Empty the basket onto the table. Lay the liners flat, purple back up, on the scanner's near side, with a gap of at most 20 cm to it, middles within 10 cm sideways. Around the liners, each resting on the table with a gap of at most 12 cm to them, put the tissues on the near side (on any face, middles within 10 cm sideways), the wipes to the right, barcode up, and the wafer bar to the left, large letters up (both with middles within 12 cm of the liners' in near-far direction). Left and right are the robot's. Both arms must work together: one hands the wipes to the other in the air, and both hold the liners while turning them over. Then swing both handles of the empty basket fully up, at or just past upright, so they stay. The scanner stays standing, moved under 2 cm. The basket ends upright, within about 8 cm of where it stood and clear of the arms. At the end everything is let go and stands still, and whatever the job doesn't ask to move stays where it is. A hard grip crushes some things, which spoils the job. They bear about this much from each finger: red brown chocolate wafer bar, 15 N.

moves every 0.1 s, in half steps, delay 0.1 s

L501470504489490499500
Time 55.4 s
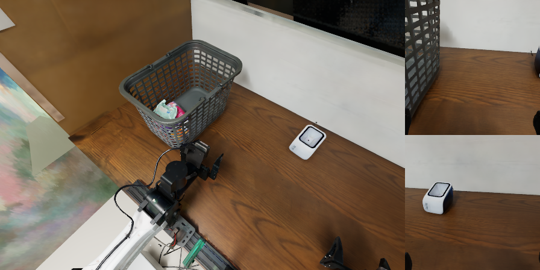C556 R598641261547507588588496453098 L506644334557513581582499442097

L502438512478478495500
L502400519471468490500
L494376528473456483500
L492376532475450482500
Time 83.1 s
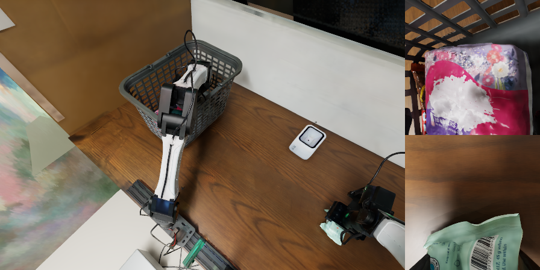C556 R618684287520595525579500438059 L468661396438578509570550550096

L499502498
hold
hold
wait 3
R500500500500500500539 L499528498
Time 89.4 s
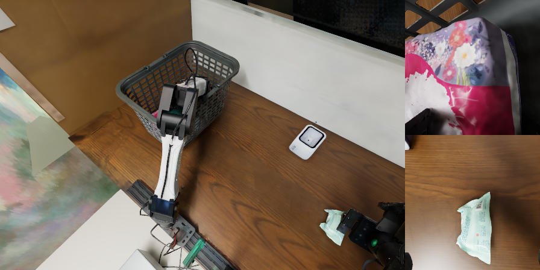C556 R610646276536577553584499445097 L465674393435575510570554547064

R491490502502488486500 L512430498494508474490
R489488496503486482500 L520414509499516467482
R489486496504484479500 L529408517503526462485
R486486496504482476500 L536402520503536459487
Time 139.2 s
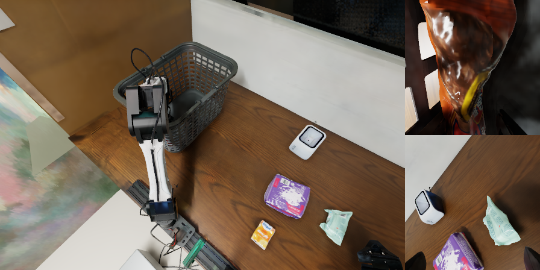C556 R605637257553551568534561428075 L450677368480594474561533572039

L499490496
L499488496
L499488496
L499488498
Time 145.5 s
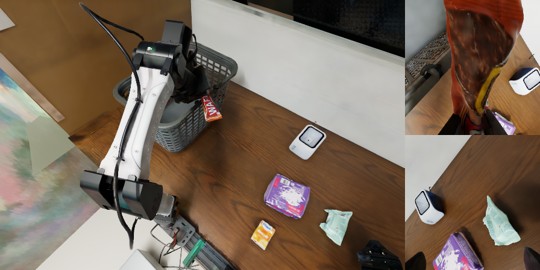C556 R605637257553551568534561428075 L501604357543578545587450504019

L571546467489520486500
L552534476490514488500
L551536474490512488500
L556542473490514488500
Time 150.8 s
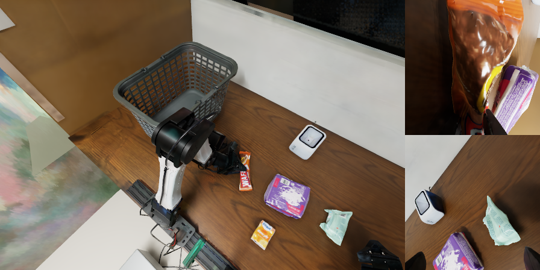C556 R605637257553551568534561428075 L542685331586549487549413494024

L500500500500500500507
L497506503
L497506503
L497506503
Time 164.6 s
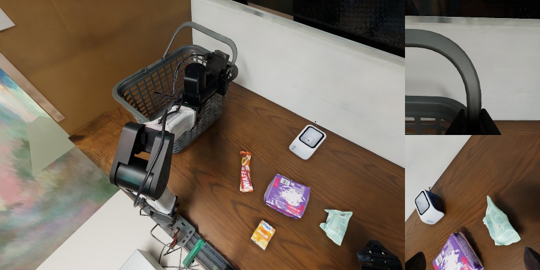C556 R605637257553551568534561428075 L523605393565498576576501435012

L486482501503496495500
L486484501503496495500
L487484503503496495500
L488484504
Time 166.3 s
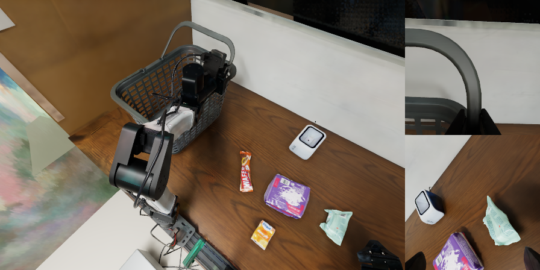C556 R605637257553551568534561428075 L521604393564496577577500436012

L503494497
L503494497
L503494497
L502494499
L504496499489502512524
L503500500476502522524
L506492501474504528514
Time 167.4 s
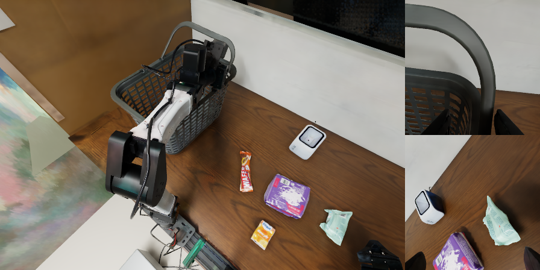C556 R605637257553551568534561428075 L518604393558529576580496441036

L529522507472518535500
L530532509469518535500
L530528512468518533500
L536526510469520532500
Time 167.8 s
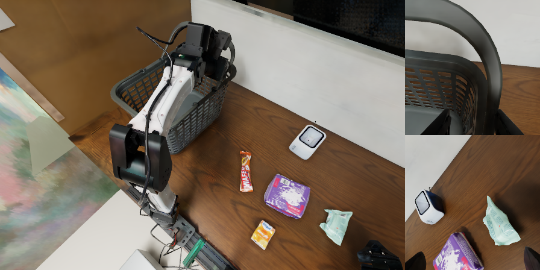C556 R605637257553551568534561428075 L516604393550553568581498442036

L537524508468522531500
L537528508468522531500
L537528511468520531500
L537530511479520519500
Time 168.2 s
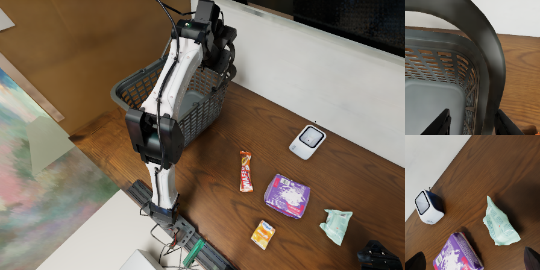C556 R605637257553551568534561428075 L516604393538577552581499441036

L538530513492520509500
L532532502493518503500
L534530498493518501500
L536534497490518500500
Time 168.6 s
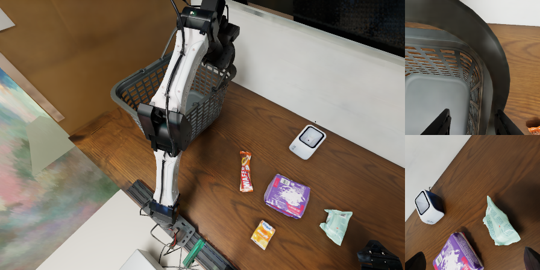C556 R605637257553551568534561428075 L516603395536578552580502440036

L536538497490518500500
L532532498492516499500
L523520497493512498500
L515512496495508497500
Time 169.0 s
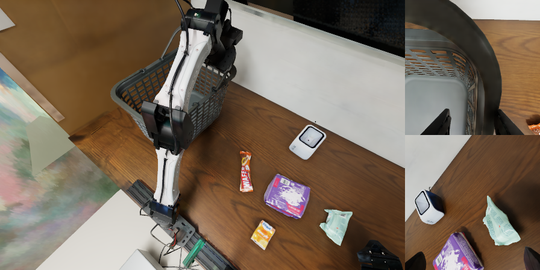C556 R605637257553551568534561428075 L519607395538580547577502436036

L507506497
L503498497
L502496499
hold
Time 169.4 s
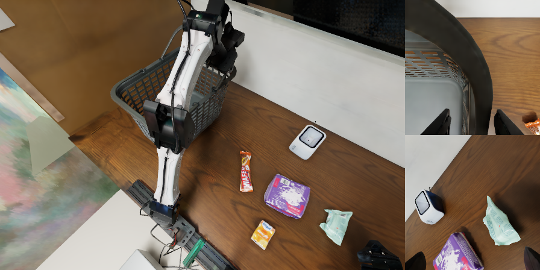C556 R605637257553551568534561428075 L521608394540580545575500434036

hold
hold
hold
hold
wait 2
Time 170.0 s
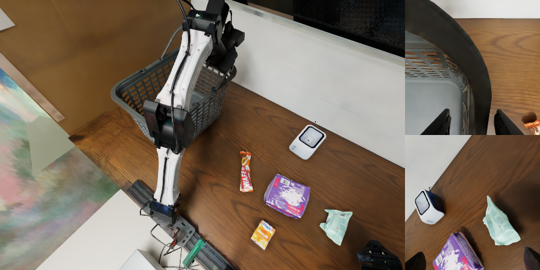C556 R605637257553551568534561428075 L521607394540580545575500434036

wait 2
L504508502
L509512505498498504500
L512518506
L512520508
L508520509495496504500
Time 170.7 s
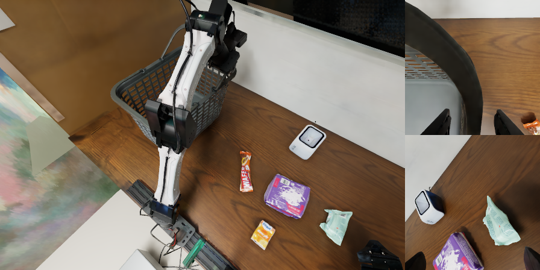C556 R605637257553551568534561428075 L523608394540580544574500433036

L506522511497496505500
L507522512497496505500
L503514507
L499506506
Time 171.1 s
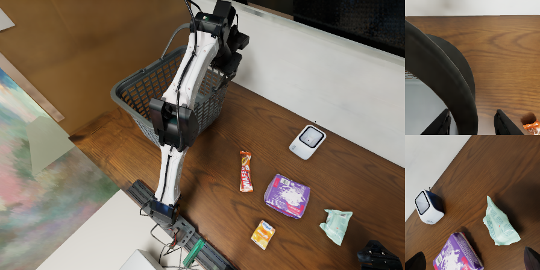C556 R605637257553551568534561428075 L525611395539582543574500433036

L495504504
L495504504
L495504504
L495504504
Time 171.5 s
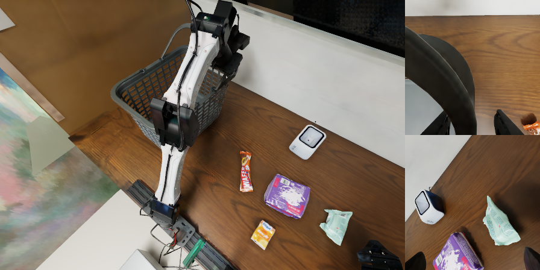C556 R605637257553551568534561428075 L525611395538582543574500433036

L497504503
L497504503
hold
hold
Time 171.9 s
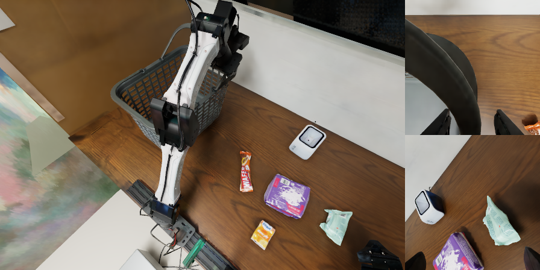C556 R605637257553551568534561428075 L524611396537582544575501434036

hold
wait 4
L495502504499500498473
L492504506499498498473
L494502505499498498487
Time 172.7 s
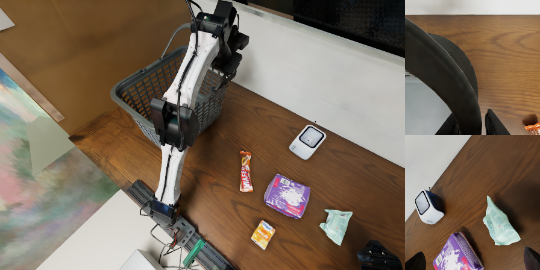C556 R605637257553551568534561428075 L524611396537582544576501435012

L498502504
L494490499511500488500
L492478496524500478500
L483466483529502472506
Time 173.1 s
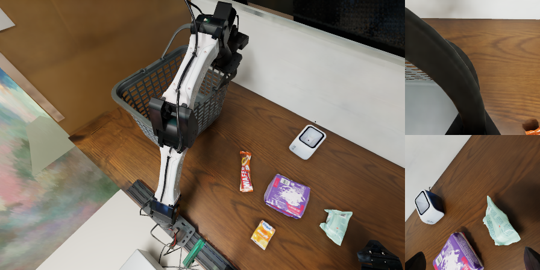C556 R605637257553551568534561428075 L525611397541577549577501436012

L479460473530504471500
L476458470532504469500
L475458469533502468500
L472460466533502468500
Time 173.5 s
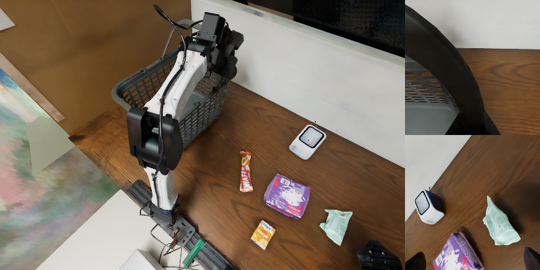C556 R605637257553551568534561428075 L523606395553557563576500435012

L470462465532502469500
L470466465532502469500
L468470464532502469500
L468474464532502469500
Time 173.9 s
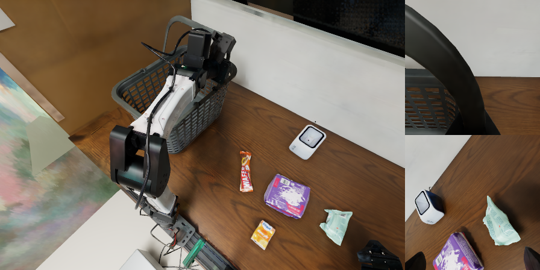C556 R605637257553551568534561428075 L520602392561532572576500435012

L467478462532502469500
L468484464529502472500
L471490467524502476500
L475494472519502482500
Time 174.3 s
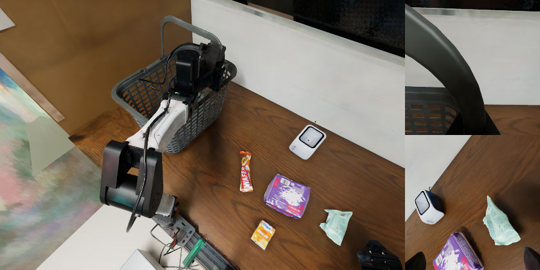C556 R605637257553551568534561428075 L517599388565506576576500435012

L476498476516500485500
L477502478516500485500
L477504478516500485500
L478506479513500487500
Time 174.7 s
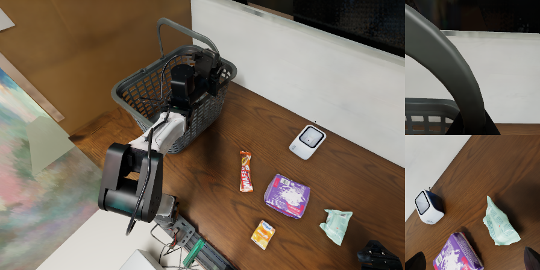C556 R605637257553551568534561428075 L515598385565489575576500435012

L483508485505500493500
L487508493
L489508496
L489508496
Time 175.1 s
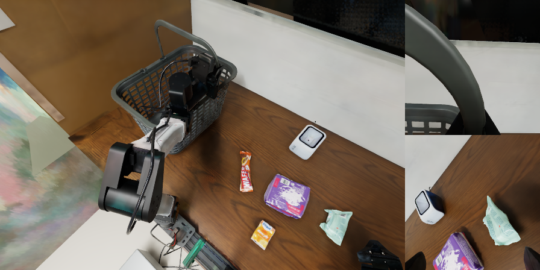C556 R605637257553551568534561428075 L514598384565485575576500435012

L489508496
L489508496
L489508496
L492508499
L494508499
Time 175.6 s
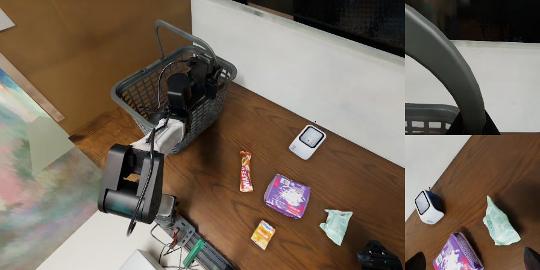C556 R605637257553551568534561428075 L513598383565485574575500434012

L497508503
L497506503
L497506503
L497506503
L497506503498498501539
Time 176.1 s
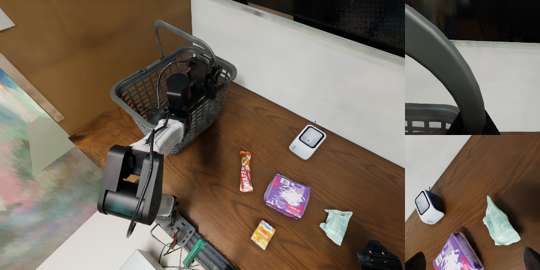C556 R605637257553551568534561428075 L513598383565485574575500434012

L498506504498498501539
L501490502504500499520
L506480501506500498500
L506482501506502498500
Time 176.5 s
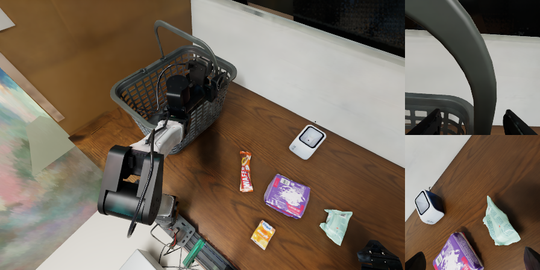C556 R605637257553551568534561428075 L512601383564488575576498435050

L506482501
L487486477
L468488454
L463490448
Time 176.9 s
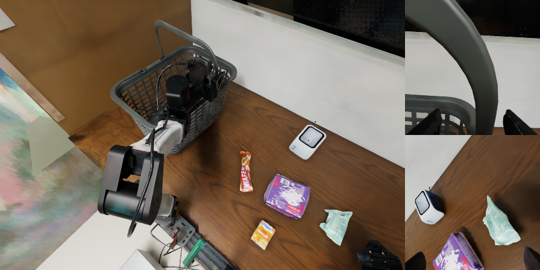C556 R605637257553551568534561428075 L510600382564487576577499436050

L453496445497502503500
L444512450488500504500
L440514451488500504500
L438508452488500507500
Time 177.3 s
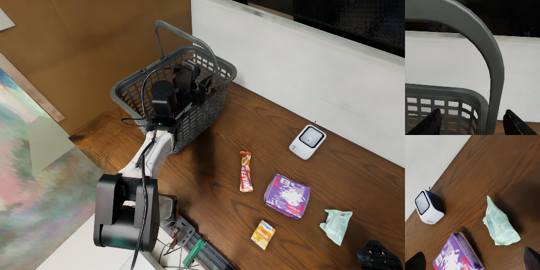C556 R605637257553551568534561428075 L498599375559489580580499440050

L437514456483500508500
L434512456485500510500
L461500464495504509500
L464490465498506510500
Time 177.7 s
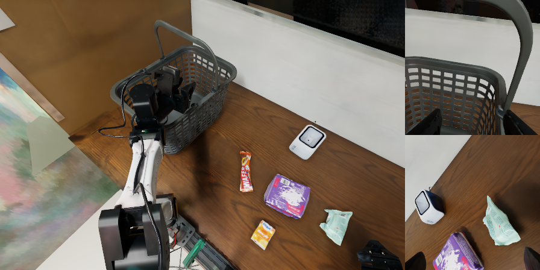C556 R605637257553551568534561428075 L485604371554502584584493446050

L453488464494504512500
L435482460493500513500
L462468466503506513500
L465468466506508513500
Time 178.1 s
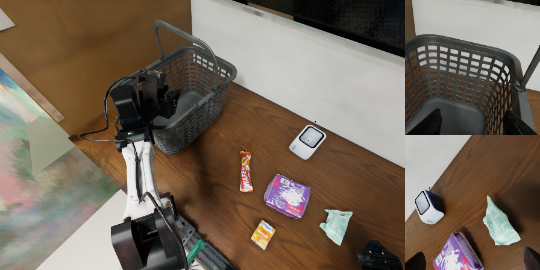C556 R605637257553551568534561428075 L473606367550513586587490451050

L456476464500506516500
L439480462495502517500
L463472473505506516500
L463474476507508518500
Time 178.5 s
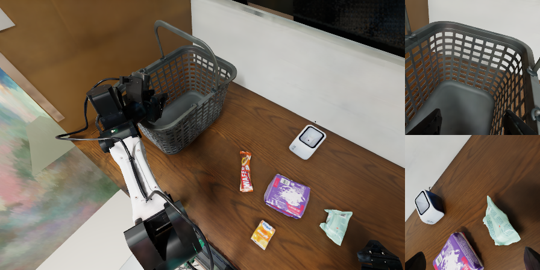C556 R605637257553551568534561428075 L463607362545522587589490456050

L453482471500506516500
L435484470498502520500
L458476480508506522500
L455474482510508525500
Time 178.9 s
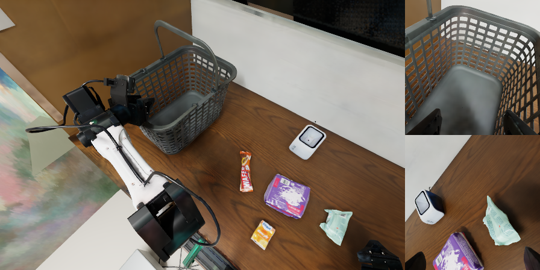C556 R605637257553551568534561428075 L452609358541532585591487461050

L447478476503504520500
L429482475500500523500
L452480485508504522500
L449480487507504525500
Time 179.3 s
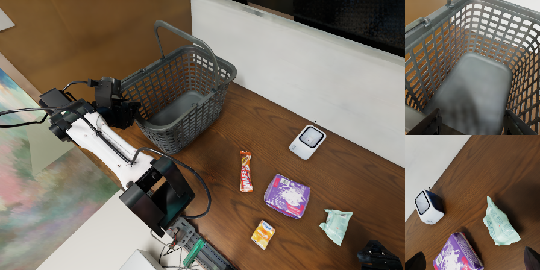C556 R605637257553551568534561428075 L442609354538539584593489464050

L441486481499502521500
L422490476495498522500
L442492485500500523500
L453512489500500523500
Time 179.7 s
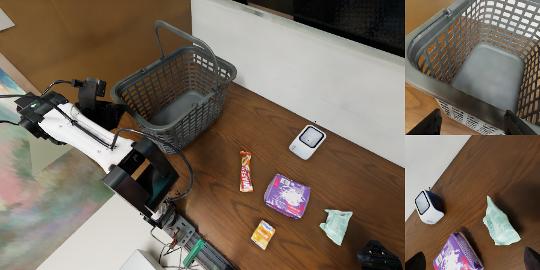C556 R605637257553551568534561428075 L431610350533546582594493467050

L463526489500500516500
L463534489496498508500
L468534492497498505500
L487532500
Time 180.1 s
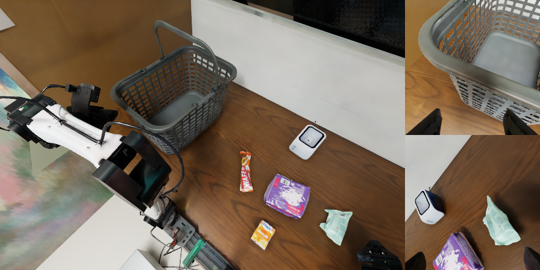C556 R605637257553551568534561428075 L425615349528551581595499468050

L504530505
L512528506
L518520506
L521512507
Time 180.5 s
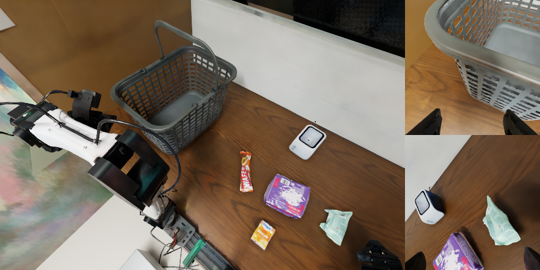C556 R605637257553551568534561428075 L423621349526552581595501469050

L525508506503500495500
L525506506503500495500
L525506506502500493500
L522504505502500493500
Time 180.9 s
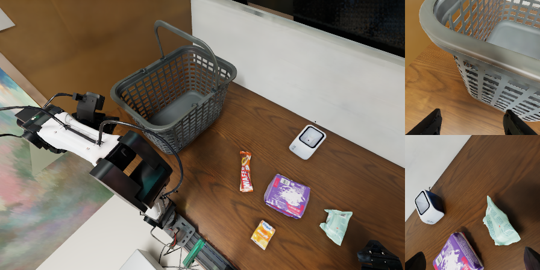C556 R605637257553551568534561428075 L424623350526552581595501469050

L520500502502500493500
L518494501503500495500
L518492501503502495500
L517492502503502495500
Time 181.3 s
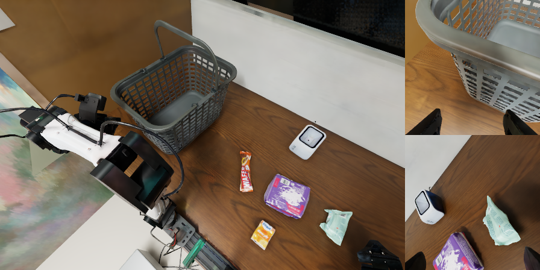C556 R605637257553551568534561428075 L425624351526553581595500469050

L517492502505502496500
L516492500
L511492501
L505494503
